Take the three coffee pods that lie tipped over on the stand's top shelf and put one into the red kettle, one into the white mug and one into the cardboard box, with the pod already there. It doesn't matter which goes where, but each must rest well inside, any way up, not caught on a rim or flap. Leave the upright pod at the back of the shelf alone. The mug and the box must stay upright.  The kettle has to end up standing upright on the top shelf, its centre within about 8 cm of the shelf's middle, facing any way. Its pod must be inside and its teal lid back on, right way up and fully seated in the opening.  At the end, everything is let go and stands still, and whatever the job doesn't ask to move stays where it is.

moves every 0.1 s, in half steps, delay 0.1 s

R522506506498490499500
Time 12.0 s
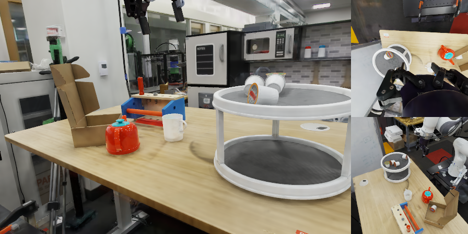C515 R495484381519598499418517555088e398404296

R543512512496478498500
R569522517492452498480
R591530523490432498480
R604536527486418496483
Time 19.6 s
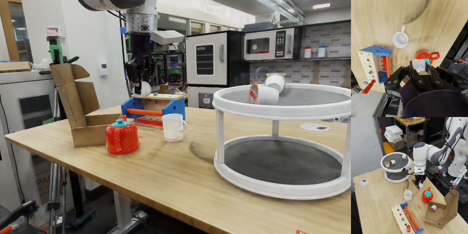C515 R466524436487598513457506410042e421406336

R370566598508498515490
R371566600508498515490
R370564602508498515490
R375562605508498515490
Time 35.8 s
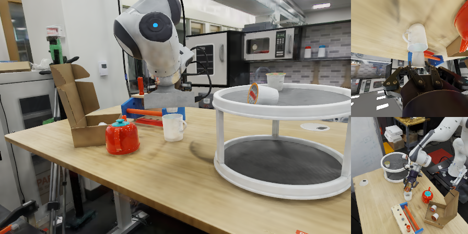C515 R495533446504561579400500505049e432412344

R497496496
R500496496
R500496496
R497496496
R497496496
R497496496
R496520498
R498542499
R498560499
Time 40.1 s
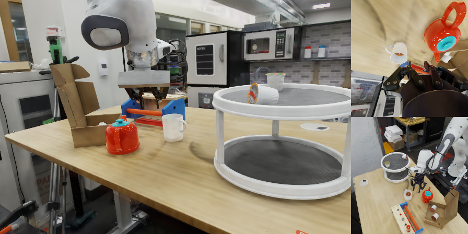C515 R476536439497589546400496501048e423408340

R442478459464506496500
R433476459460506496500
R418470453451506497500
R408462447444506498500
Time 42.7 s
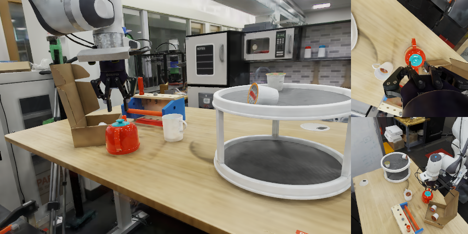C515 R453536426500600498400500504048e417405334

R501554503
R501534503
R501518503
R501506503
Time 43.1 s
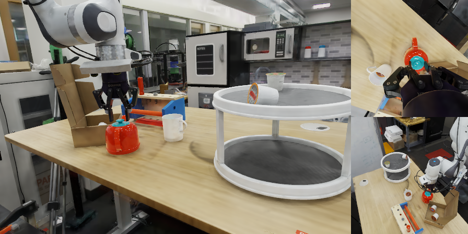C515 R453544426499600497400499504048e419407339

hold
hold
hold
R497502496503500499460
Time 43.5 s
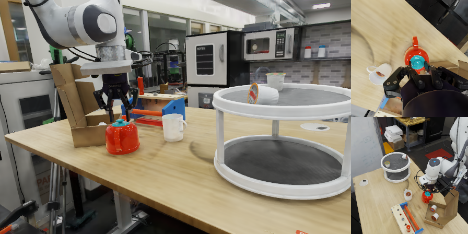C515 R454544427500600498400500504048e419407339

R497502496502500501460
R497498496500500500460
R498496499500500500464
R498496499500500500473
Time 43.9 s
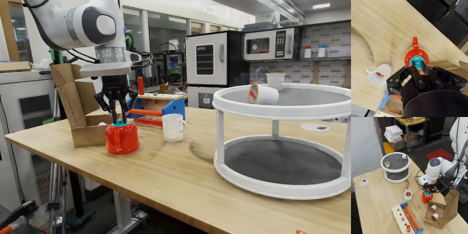C515 R454545426500600499400500504027e419407339

R498496499500500500473
R498496499500500500473
hold
hold
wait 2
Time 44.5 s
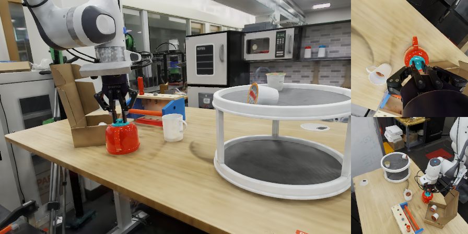C515 R453544427500600499400500504027e419407339

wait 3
R500490500
R500478500
R504464495
R509452491
R541454469
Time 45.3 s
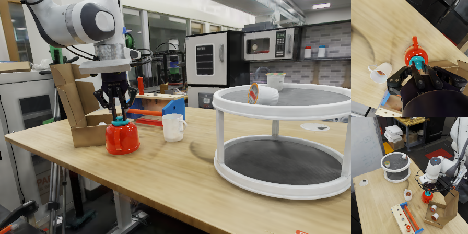C515 R454541427501600500400501504027e419406336

R570460449
R600486430
R614510419
R612552418
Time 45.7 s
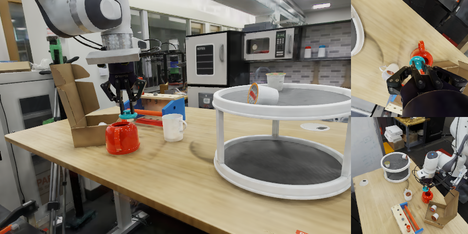C515 R463537421501600500400501505027e419405332

R607586424
R594614442
R582632457
R559620477
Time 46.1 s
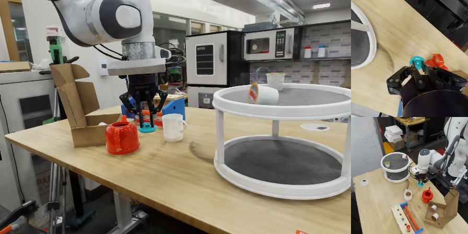C515 R480548407500600499400500505027e424407335

R541602493
R526576506
R520556514
R518534517
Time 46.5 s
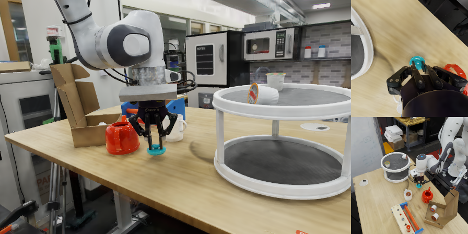C515 R483560404500600498400500505027e430410343

R516522517
R516514517
R515512516
R514514513502498501522
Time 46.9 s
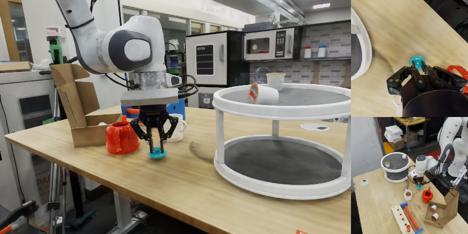C515 R483561404500600498400500504027e431412345

R514514513502498501522
R513514510502500501522
R509512509500500500514
R505508504500500500505
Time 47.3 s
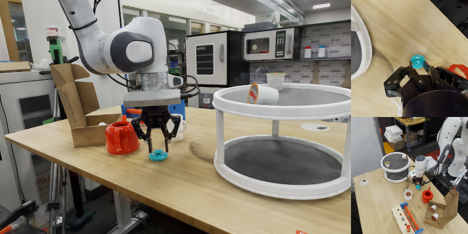C515 R484562405500600499400500504046e432412346

R501504503
hold
R498496499
R499496497
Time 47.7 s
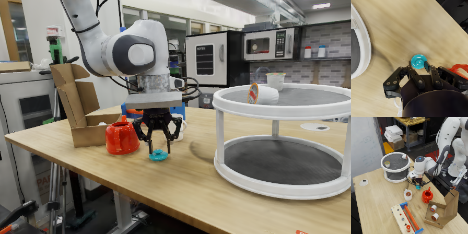C515 R485564406500600499400500504049e432413347

R499496497
R499496497
R498496499
R498496499
R498496499
R498496499
R498496499
R498496499
R499478497
R499460497
R505436485500510496520
R511420468497518492520
R529402434494540484518
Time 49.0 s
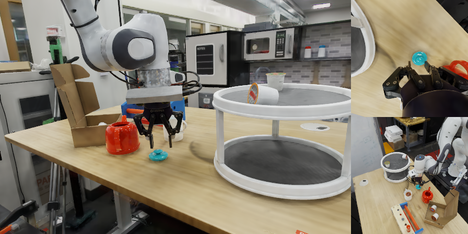C515 R487559407502600501400502506056e431411344

R543390410493558477508
R550380395498572472500
R551374387502580468500
R551374387507582466500
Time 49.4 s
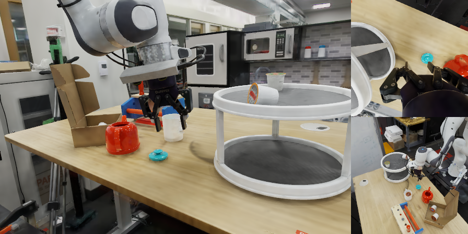C515 R496543397514599499406514532069e425406331

R556376387510584465500
R566382389515584463500
R575388392518584462500
R588398398521582461500
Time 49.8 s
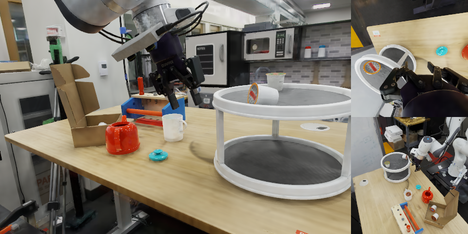C515 R508525383531595496431525568069e416402314

R599406403523580460500
R605420410525576461500
R611430420527570462500
R595456443523554466500
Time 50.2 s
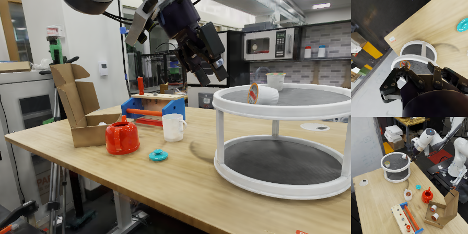C515 R525509366549587492473523593069e409402308

R580482462518540475500
R550500484510524485500
R532510498506514492500
R522512506503508495500
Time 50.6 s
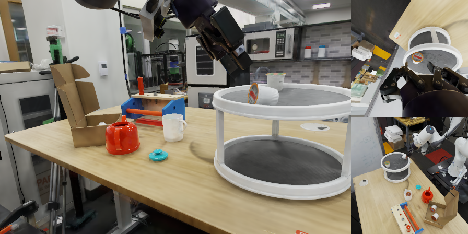C515 R532505361556583491490518598069e409402308

R519510507
R518508504
R518508504
R516508503
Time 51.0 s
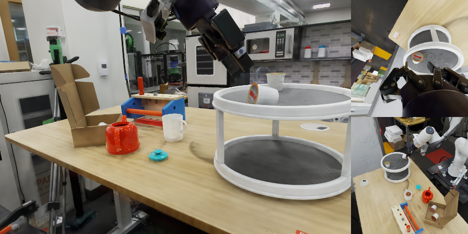C515 R533505361556582490492517598069e410402309

R512506503
R506504501
hold
hold
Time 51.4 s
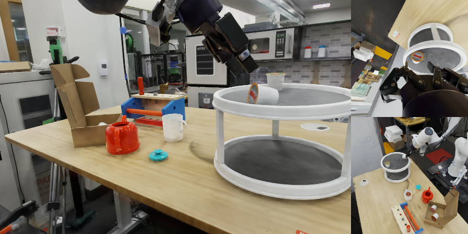C515 R535507362557582489493518598069e412402310

R498496499
R496496498
R496496498
R496498498
R496498498
R496498498
R496498498
R496498498
R501516498
R504536497
R508556497
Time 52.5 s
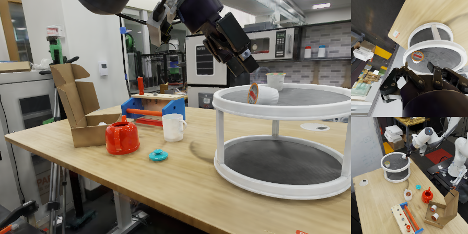C515 R535507361558581490493518598069e413402311

R512572497499498502500
R515570501
R517562501
R515542505
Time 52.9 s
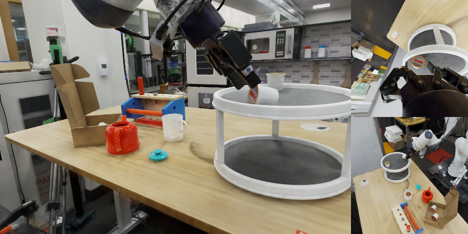C515 R536515360557581490492518598069e417402314

R515522505
R514512507
R513506506
R511506505
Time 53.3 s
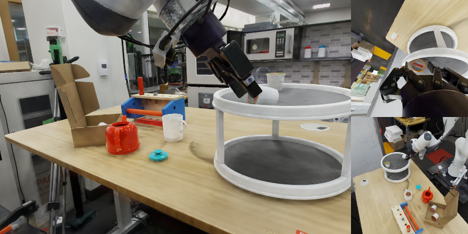C515 R536517360557581490492518598069e419402315

R509508504
R507508503500502500460
R505508503500502500460
R504504502500500500460
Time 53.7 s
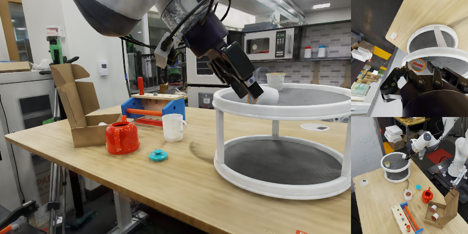C515 R537518361557581490492518598056e420402316

R502502501500500500460
R500500500500500500460
R498500499500500500460
R498500499500500500460
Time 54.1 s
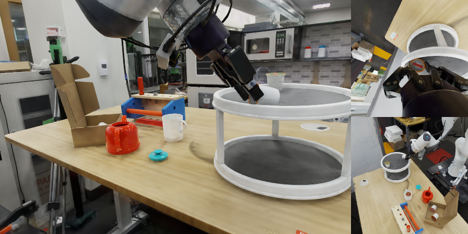C515 R538518361557581490492518598049e421403316

R498482499
R497464501
R477450516498500510490
R458438529493498519490
R415434557487496536490
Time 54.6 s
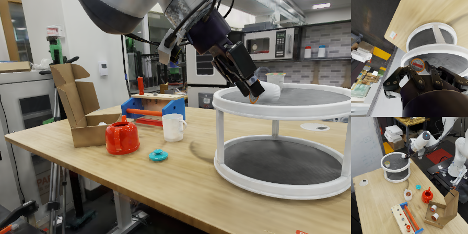C515 R538516363556582490492517598049e420402316

R382434581483494550490
R355446602479490563490
R341460611480488570490
R341488613482486576490
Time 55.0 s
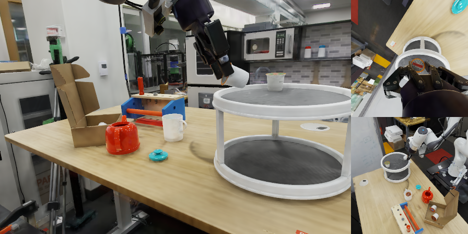C515 R523507375536592484488522597049e416402316

R346514615483486578490
R355542615482486580490
R360560618482486580490
R362566618484488581490
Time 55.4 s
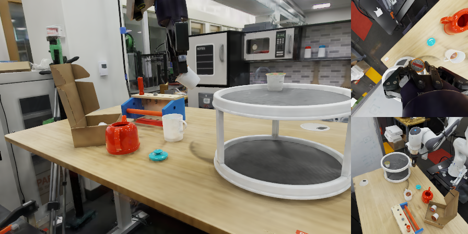C515 R498510394498597477473522594049e421404326

R361566620486488582490
R359558621487488583490
R358550623490488582490
R360544622493488581490
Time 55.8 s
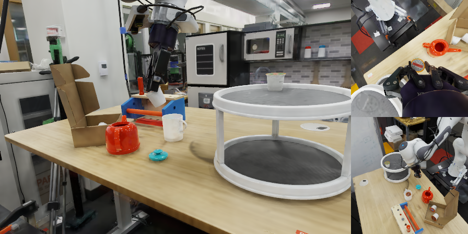C515 R480520408468590471464517592049e431411342

R364540619495490577490
R391536595497492563490
R417532569498492550490
R447512541500494533490
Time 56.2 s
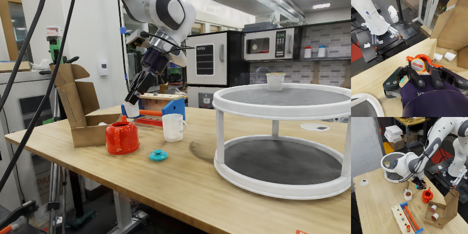C515 R462530423442574467458507590049e441423357

R467492524500496522490
R478476514502496514490
R481468508503496512490
R478468505504496511490
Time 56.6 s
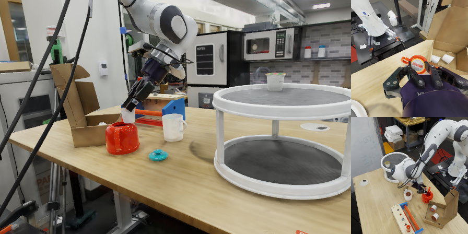C515 R459534427437569465457505590049e444429362

R477472502504498511490
R481478502503498508490
R487486500
R492490498
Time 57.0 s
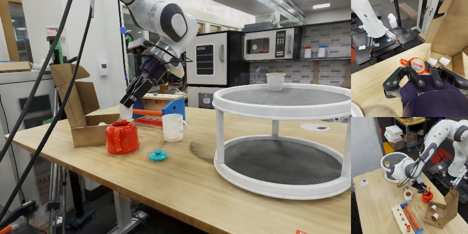C515 R457531427434567466456502590049e444429362

R495494497
R497496496
R500498496
R500500496
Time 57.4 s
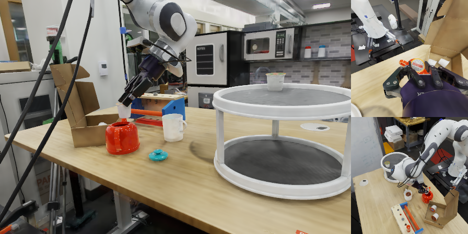C515 R456530428434567466455501589049e444429362

R501502494
R500502496
R498502495
hold
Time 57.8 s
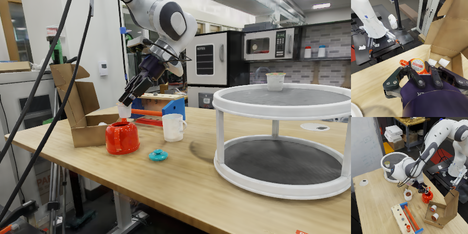C515 R456530427434567466455502589049e444429362

hold
hold
hold
R501502503
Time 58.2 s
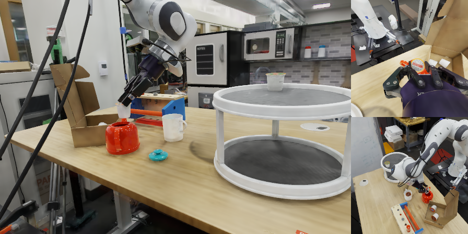C515 R456530427434567465455502589049e443428362

R503502504
R489512499
R477520493
R473538492
R473550492
R481558493
R488560497
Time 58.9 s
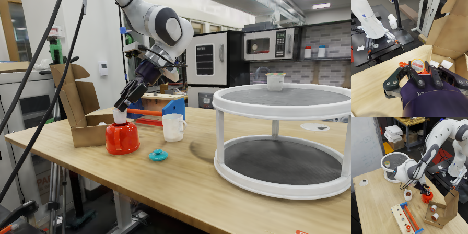C515 R452536425434566465455502589049e443428362

R495552502
R499548506
R501536507
R502528510
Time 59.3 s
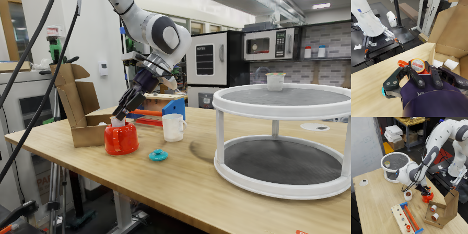C515 R451541424434567465455502589049e442428363

R502520510
R504516511
R504514511
R504514511
R502514510
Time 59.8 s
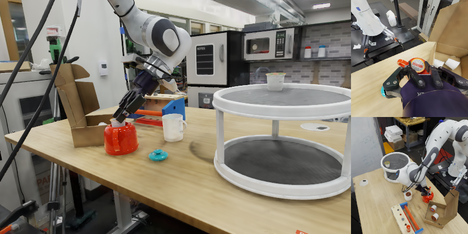C515 R451542424434567466455502589049e443429363

R502510510
R502506510
R502500510
R501498507
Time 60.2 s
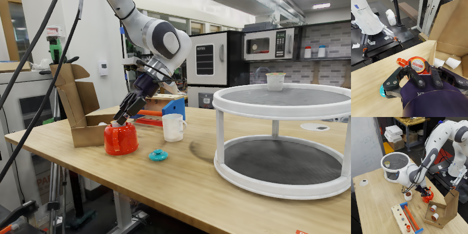C515 R451544425434567466455502590049e443430364

R501496503
hold
R499498497
R499498497
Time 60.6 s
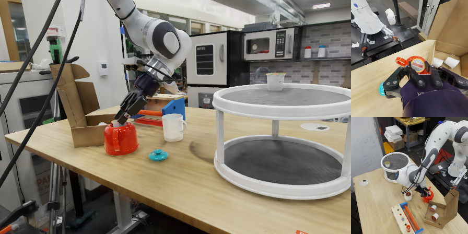C515 R451544425434567466455501589049e443431364

R499498497
R499498497
R499498497
R499498497
R499498497
R499498497
R497498492
R495498487
R495498487
R494498488
R494498488
R494496490
R495496491
R495496491
R495496491
R497496492
